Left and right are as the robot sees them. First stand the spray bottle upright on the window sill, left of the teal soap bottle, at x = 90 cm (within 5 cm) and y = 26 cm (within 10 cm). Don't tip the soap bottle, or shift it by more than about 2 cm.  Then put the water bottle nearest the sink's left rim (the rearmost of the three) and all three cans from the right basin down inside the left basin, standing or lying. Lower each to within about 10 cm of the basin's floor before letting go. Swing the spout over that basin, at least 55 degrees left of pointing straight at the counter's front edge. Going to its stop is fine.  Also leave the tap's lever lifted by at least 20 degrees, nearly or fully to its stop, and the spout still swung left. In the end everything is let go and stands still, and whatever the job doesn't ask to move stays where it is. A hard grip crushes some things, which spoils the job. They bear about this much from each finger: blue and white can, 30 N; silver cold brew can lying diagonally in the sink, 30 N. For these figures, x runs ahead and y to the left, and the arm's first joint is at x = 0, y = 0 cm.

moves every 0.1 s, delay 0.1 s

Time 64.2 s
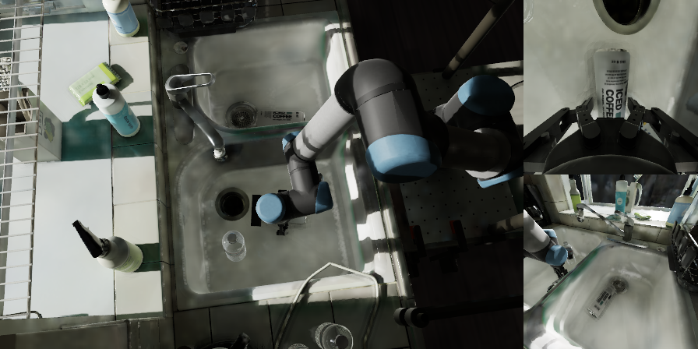C572 R519833328519597516503483599067

hold
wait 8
R498488499
R497477498
R495454501
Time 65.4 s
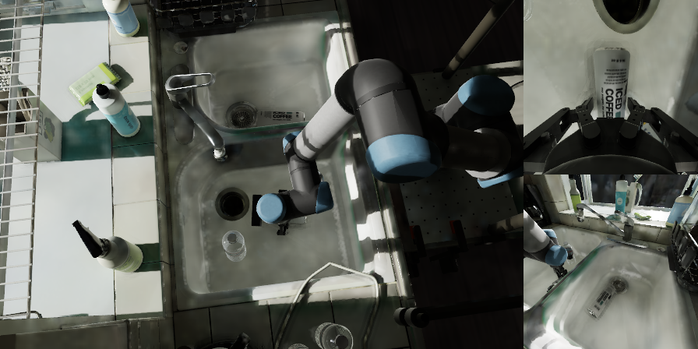C572 R520832329519597516503483599067

R494434504
R495417513498500500500
R495405520497500500500
R496398527496500500500
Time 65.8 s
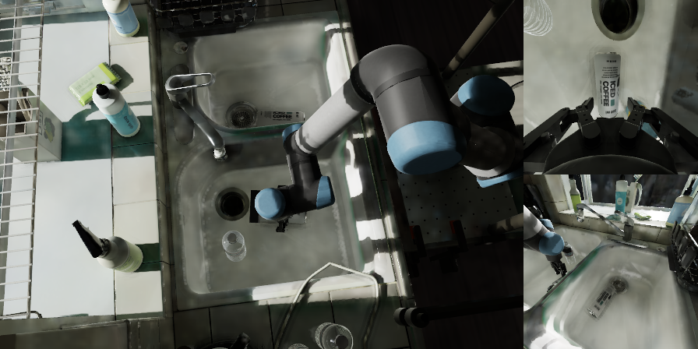C572 R518816330519597516503484599067

R497395531495500501500
R497396539495500501500
R497398545494500501500
R496406557493500501510
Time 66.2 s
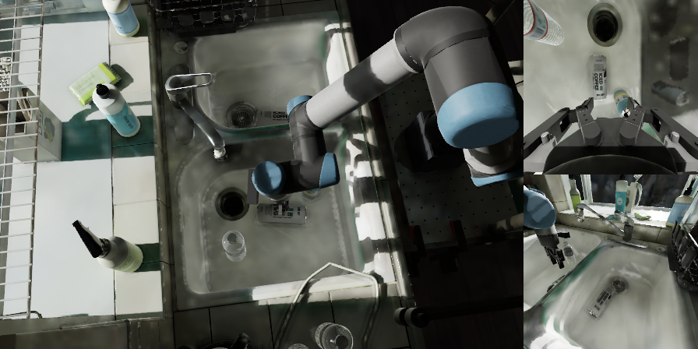C572 R517791338519597512503487599067

R495414567492500501510
R494427580490500502510
R494438589489500502510
R494453598489500502505
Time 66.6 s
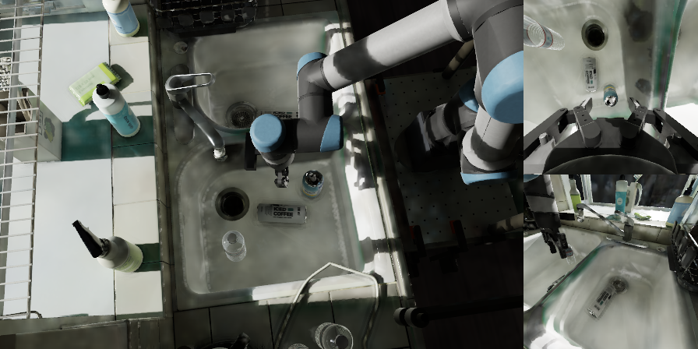C572 R515770357518598504503496600077

R493465603489500502500
R493479607488500502500
R492489609488500503500
R493508606487500503500
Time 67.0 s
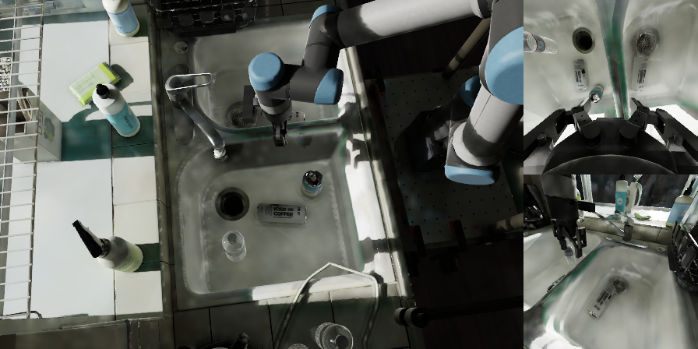C572 R514764379517598495503504600077

R494524603487500503500
R496550586488500503500
R498571571489500503500
R500586549491500503500
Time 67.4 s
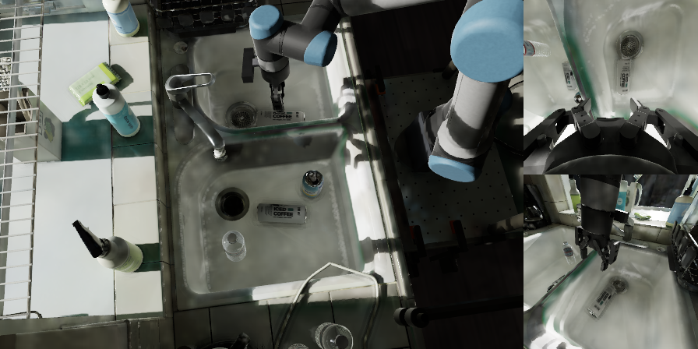C572 R512774403515598484503516599077

R502596531492500502500
R504592516494500501500
R504585507495500501500
R504568502497500501500
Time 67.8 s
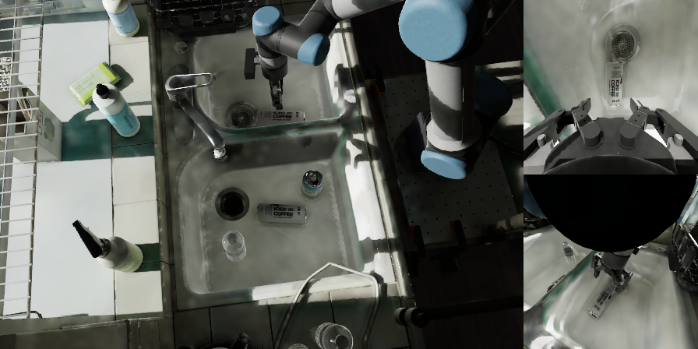C572 R512793409514597479503520598077

R504553500
R503535499
R502522500
R501512500
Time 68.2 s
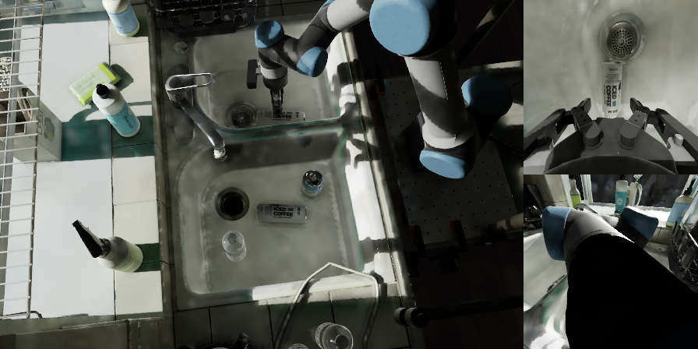C572 R513805409513597478503522598077

R501507500
R500504500
R500503500
R500503501
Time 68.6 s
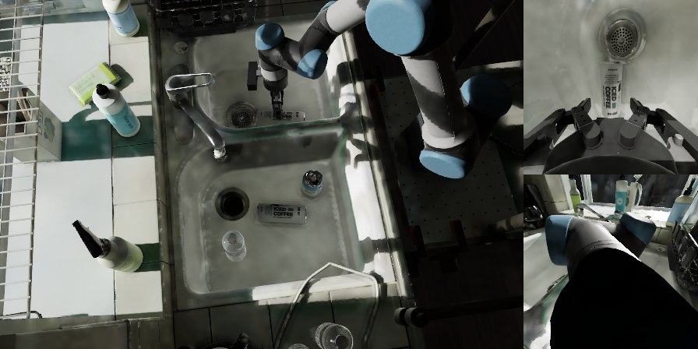C572 R513806408513597478503522598077

R500502501
hold
hold
hold
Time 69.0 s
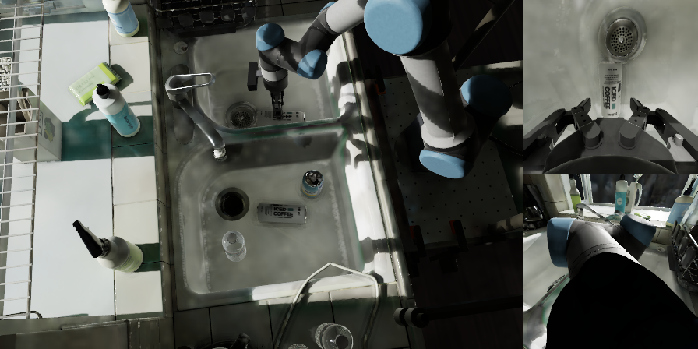C572 R513806409513597478503522597077

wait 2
R500510497
R500522495500499500500
R501535492
R502545489
R503542489
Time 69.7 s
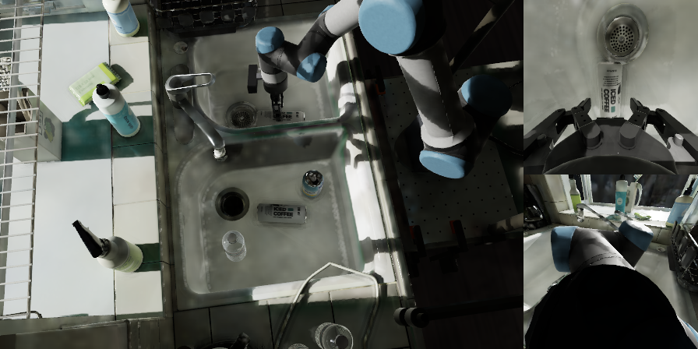C572 R513812408513597478502522597077

R503537489
R503526492499500500477
R502516494499500500477
R502509495499500500477
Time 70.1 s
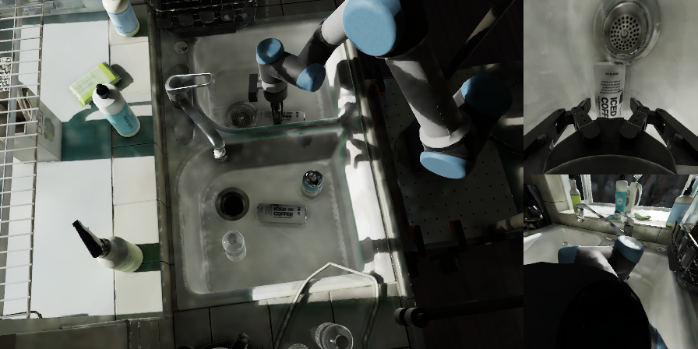C572 R514820406513597478502522597077

R501504497
R501502497500500499485
R501501498
R501501498
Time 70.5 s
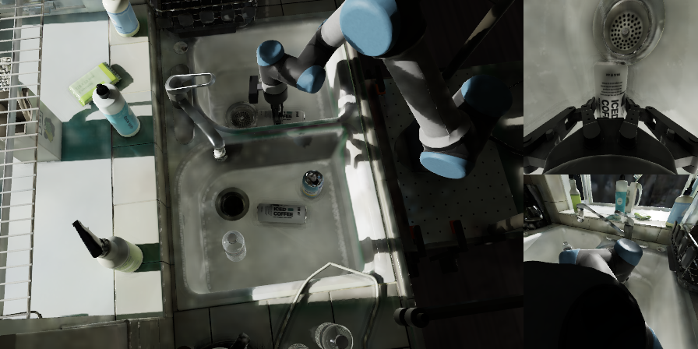C572 R514821406513596477502523597055

R501501498
R501501498
R501501498
R501501498
R501501498
R501501499
R501501499
R501501499
R501501499
R501493499
R501484499
R501466499
R501448499
R501437499
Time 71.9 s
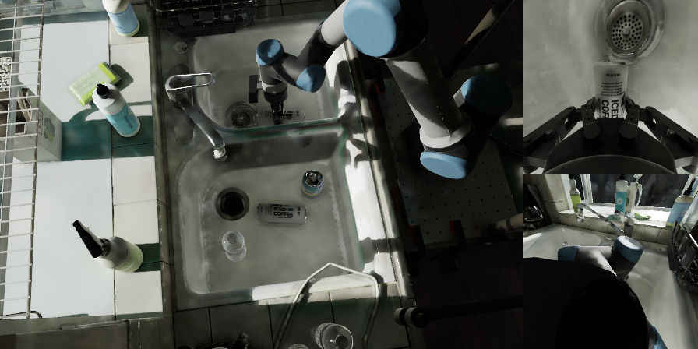C572 R514814405514596477502523597055

R501431499
R501439499
R501449499
R501465499
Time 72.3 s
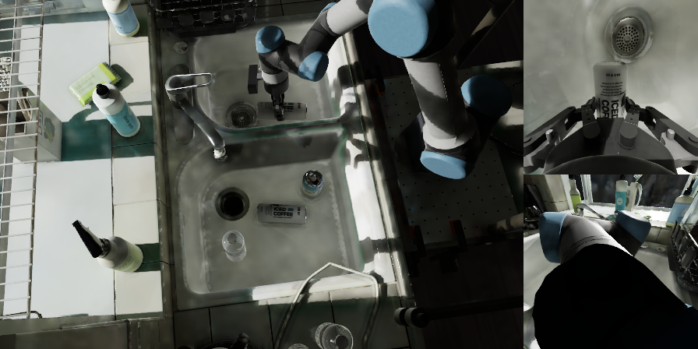C572 R514800405514596477502523597055

R500478499
R500487500
R499492500
R499495500
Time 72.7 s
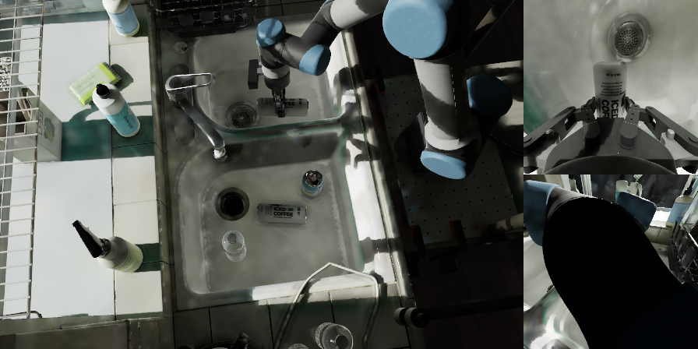C572 R514797405514596477502523597055

R499496500
R499496501
R499497501
R499498501
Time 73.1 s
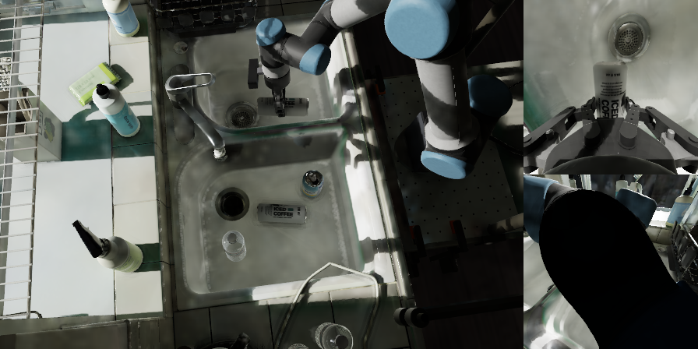C572 R514796405514596477502523597055

hold
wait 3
R500490499
R500479498
R500454496502500500500
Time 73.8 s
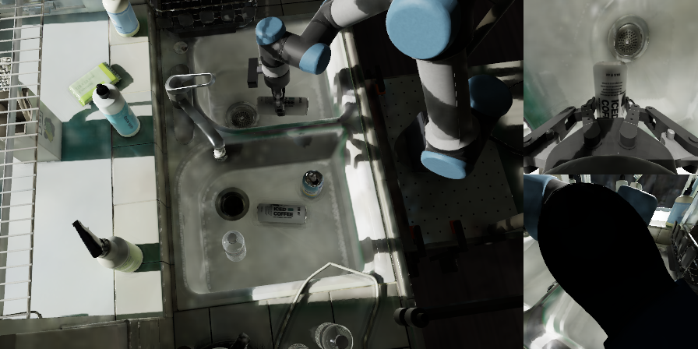C572 R514794405514596477502522597055

R499433493
R499417482504500500500
R500407472505500500500
R501414451506500500500
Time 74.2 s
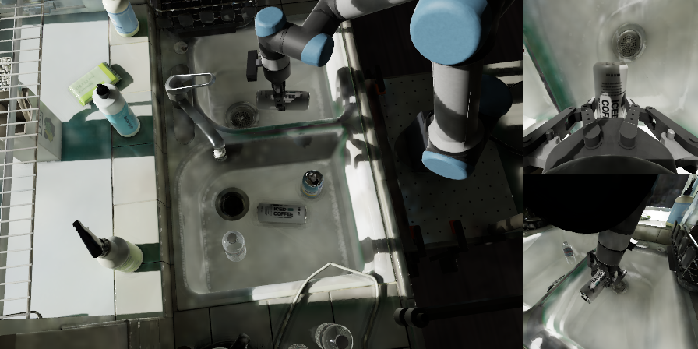C572 R514776401514597480502520598055

R502423433506500500500
R503446415506500500500
R504467403506500499500
R505488395506500499500
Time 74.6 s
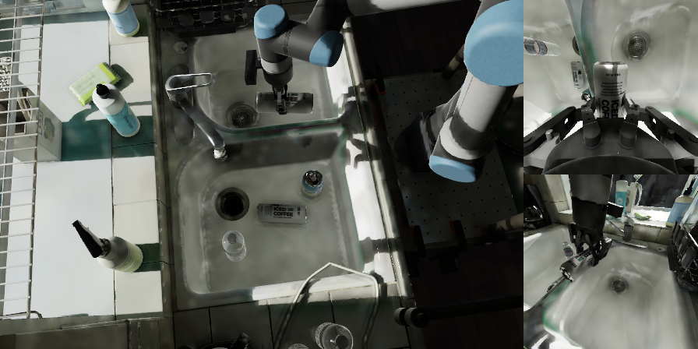C572 R514761386514598485502515599055

R507503391505501499500
R508513389505501499500
R508519389505501500500
R509526389505500500500
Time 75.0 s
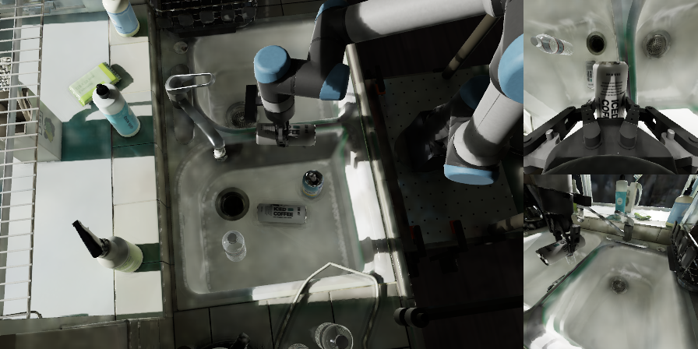C572 R515761360514598489503511599055

R509533391505500499500
R510544395505500499500
R510553399504500499500
R511566409504500499500
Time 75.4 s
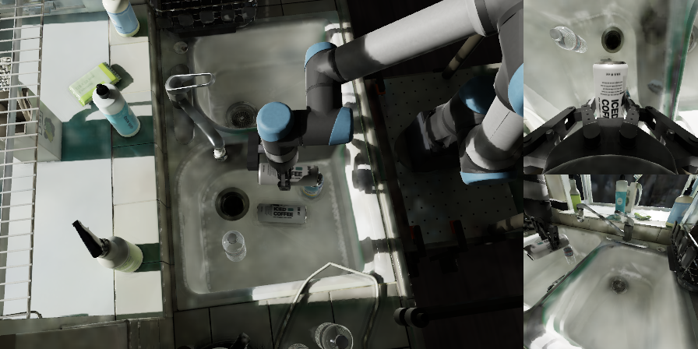C572 R517769334514599493503506600055

R511577418504500499500
R512589433504500499500
R512598445503500500500
R513605456503500500500
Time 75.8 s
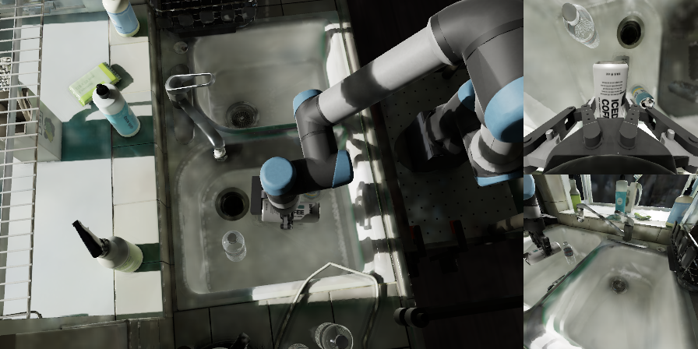C572 R520790314515599497503503600054

R513609464
R512605471
R511599476502500500500
R509584484
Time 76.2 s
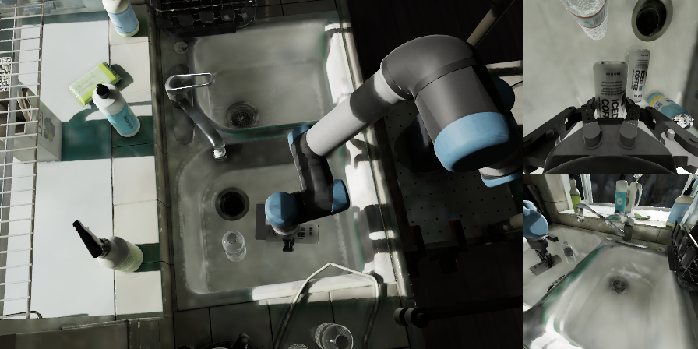C572 R522812307514599498503502600054

R507571490
R505555495
R504543498
R503529499
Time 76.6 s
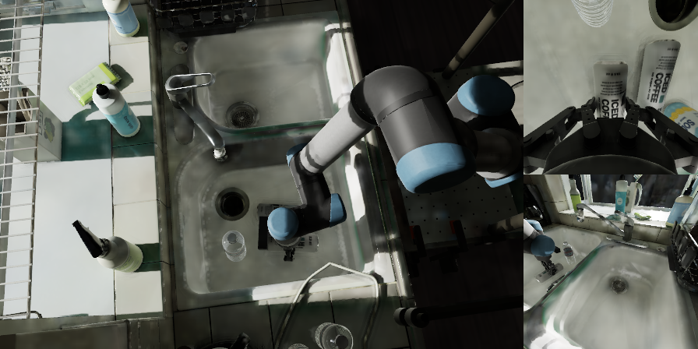C572 R523828304514599499503501600055

R502519500
R502511500500500499513
R502507501500500499513
R502505501500500499513
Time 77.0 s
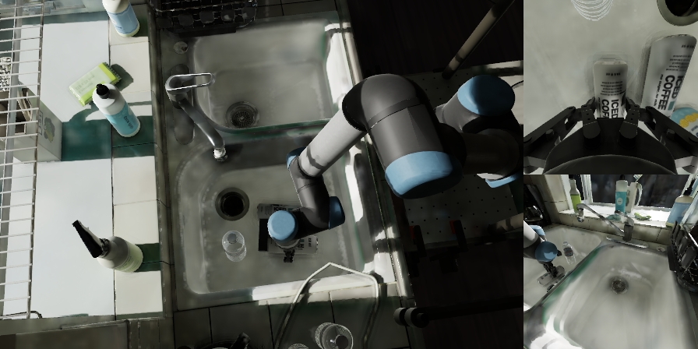C572 R523832304514599499503501600058

R502504501500500499513
R502502500500500500507
R501501500
hold
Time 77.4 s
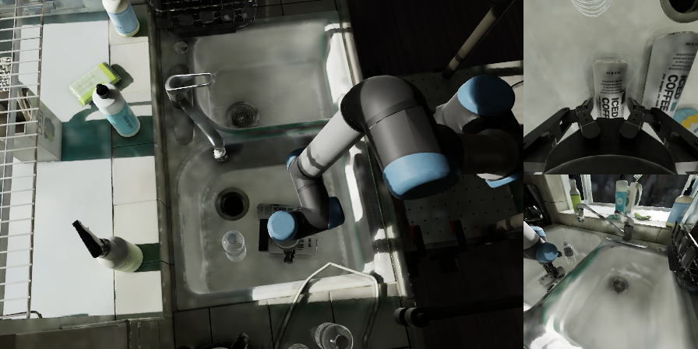C572 R524833304515599499503501600067

hold
hold
hold
hold
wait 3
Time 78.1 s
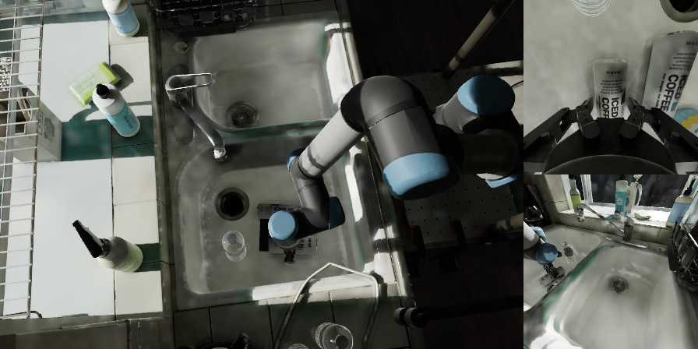C572 R524832304514599499503501600068

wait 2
R498488500
R497476501
R493453506500501502500
R489433512501501504500
R483416522501501507500
R478406531502501510500
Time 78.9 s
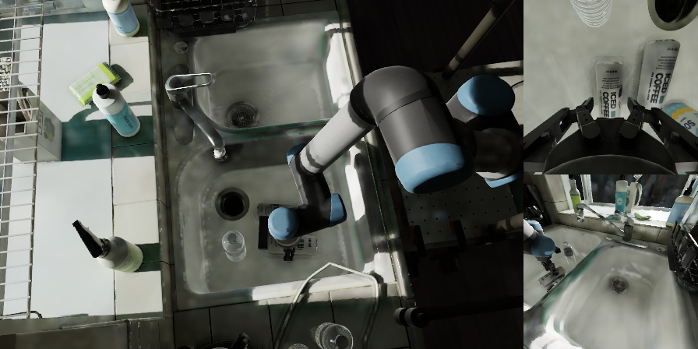C572 R522821306512599499503500600068

R474401539502501512500
R472399544502501514500
R470402551502501516500
R468404557502501518500
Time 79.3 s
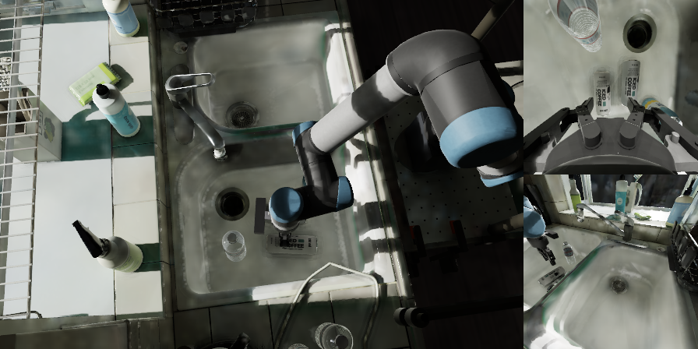C572 R514794316500600501504499600068

R466410565502501520460
R465415571503502521460
R463423579503502523460
R462429585503502525490
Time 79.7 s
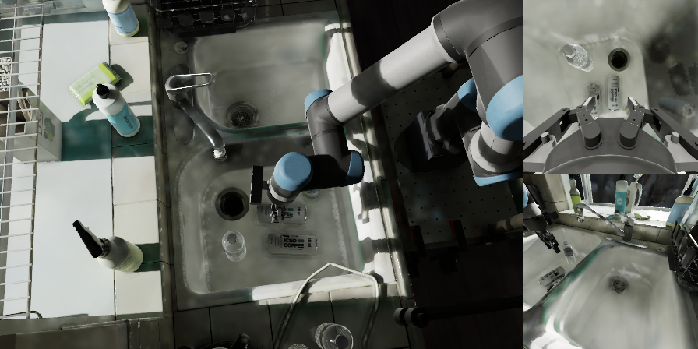C572 R505774332483598502506499600052

R461436590503502526460
R460441594503502528460
R460445597503502528470
R459448598503502529473
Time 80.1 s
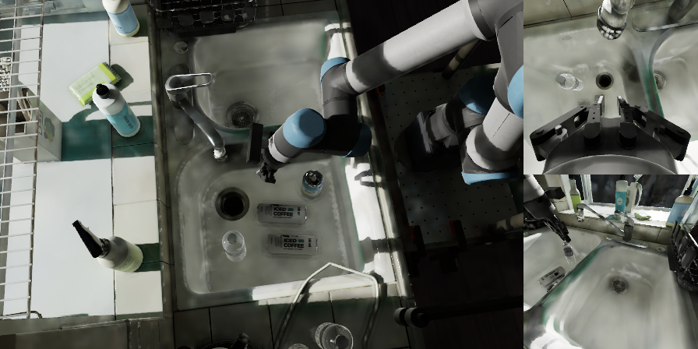C572 R497761351464593504508499600024

R459449599503502530476
R459449599503502530487
R460451595503502531500
R461453590503502531500
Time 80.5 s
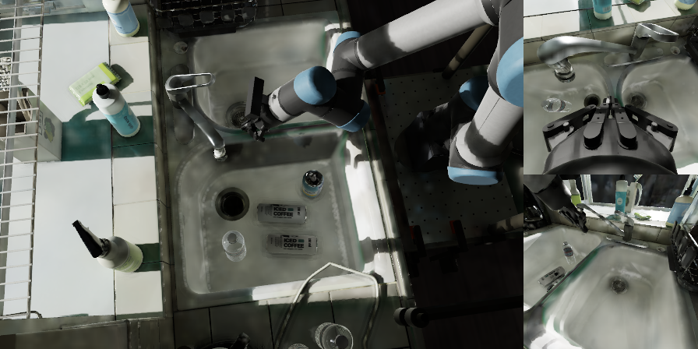C572 R485747377440579506510500599001

R460468574503501526500
R459483559502501521499
R460495540501500514499
R460502527501500508499
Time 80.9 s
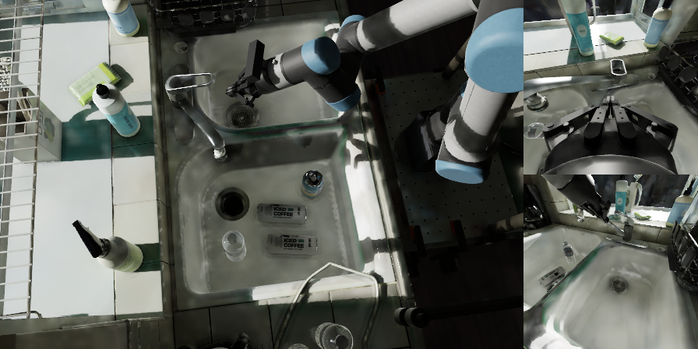C572 R475741391426567508511500599001

R461495517501500504499
R462485511
R462478508
R462473507
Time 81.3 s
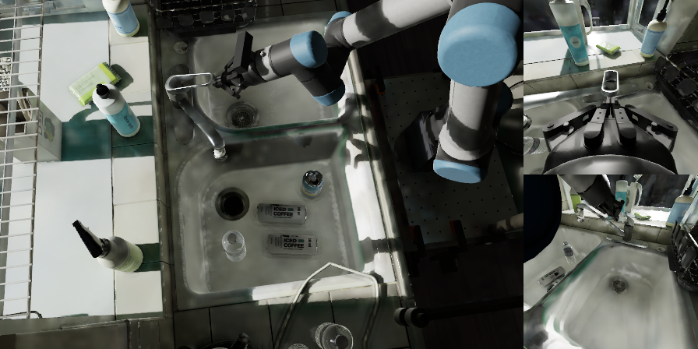C572 R468740394424565508511500599001

R500500500
R500500500
R507506499
R507506499
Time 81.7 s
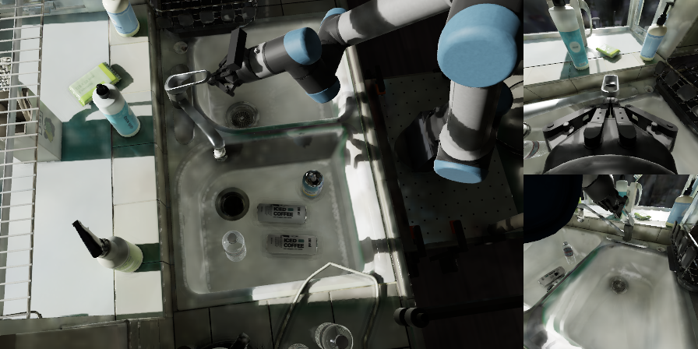C572 R467739394424565509511500599001

R504503500
R502502500
hold
hold
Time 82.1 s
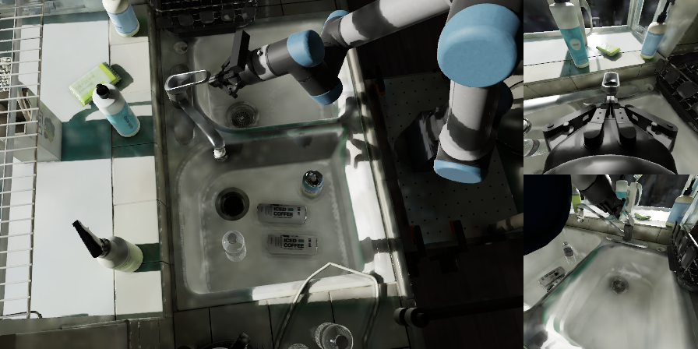C572 R468740394424565509511500599001

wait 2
R496499502
R493497503
R492497503
R490495503
R489493503
R490494503
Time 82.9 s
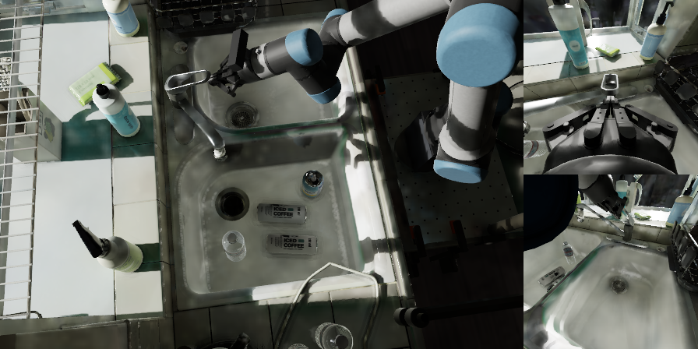C572 R466738395424564509511500599001

R489493502
R488492502
R489492501
R488492501
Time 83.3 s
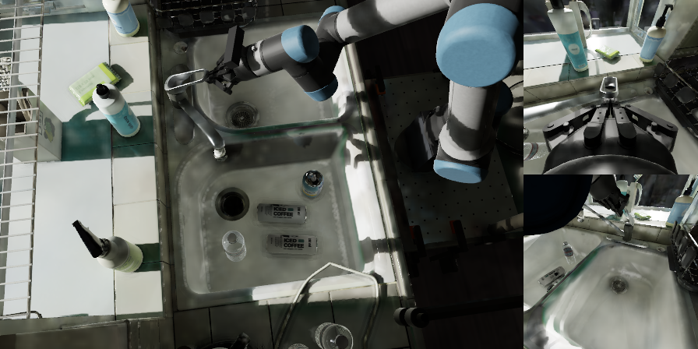C572 R464737395424565509511500599001

R488491501
R489493501
R489492501
R488492501
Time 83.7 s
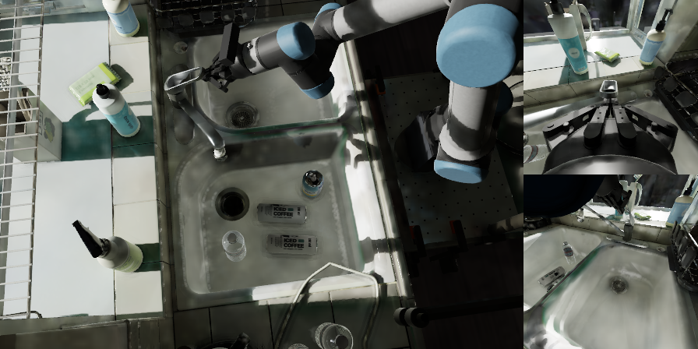C572 R461735396424565509511499599001

R488492500
R488492500
R490494500
R493496500
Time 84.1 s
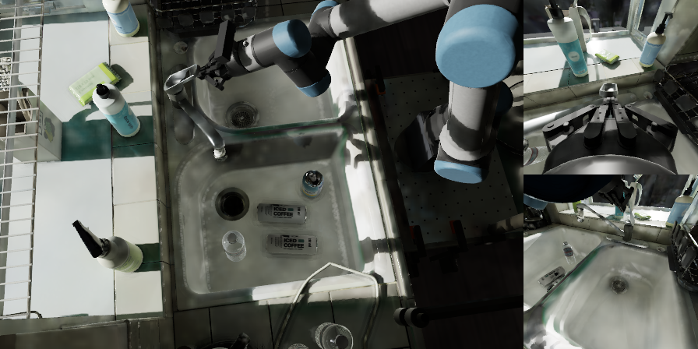C572 R459733396424565509511499599001

R495498499
R496499499
R497499499
R497499499
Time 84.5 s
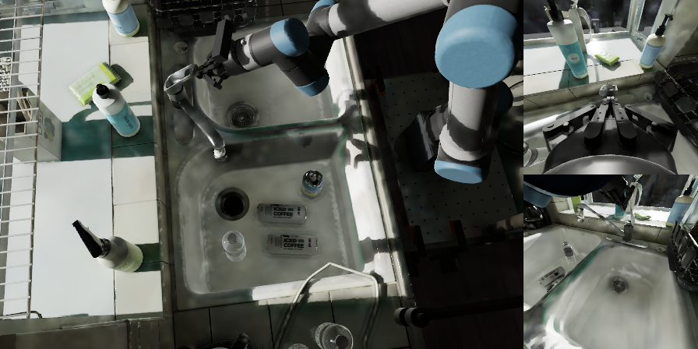C572 R458733396424565509511499599001

R498499499
hold
hold
hold
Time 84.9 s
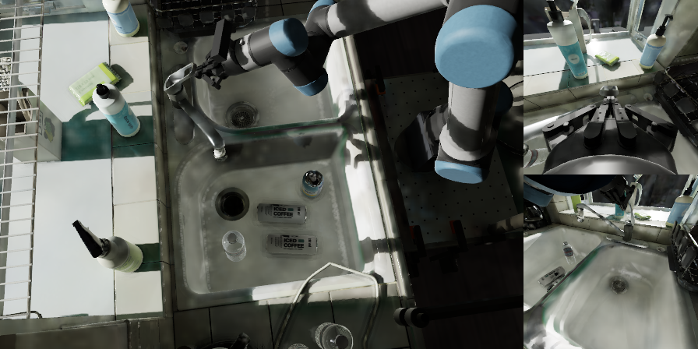C572 R458733396424565509511500599001

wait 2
R511496498
R522491497
R543480494500500500540
R560470493500500500540
R568465492500500500540
R570463492500500500540
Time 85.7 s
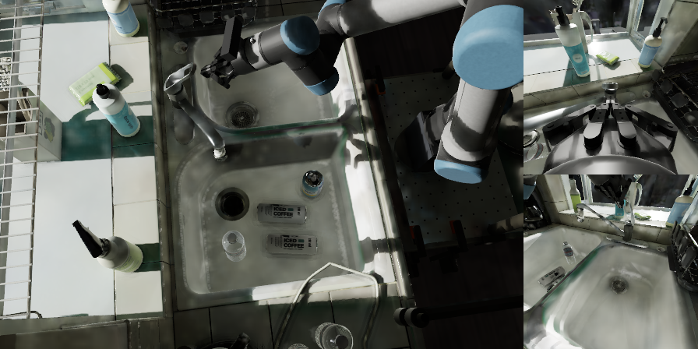C572 R468728395424565509511500599009

R559469493500500500540
R548476495500500500540
R533484497500500500540
R521491498500500500540
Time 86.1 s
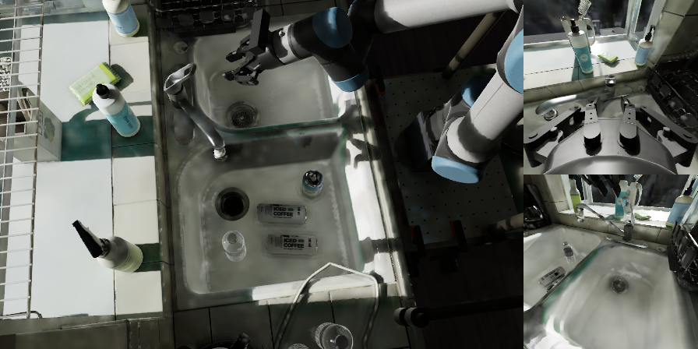C572 R481720393424565508511500599045

R512496499500500500540
R507498500500500500529
R505500500500500500514
R504500500500500500505
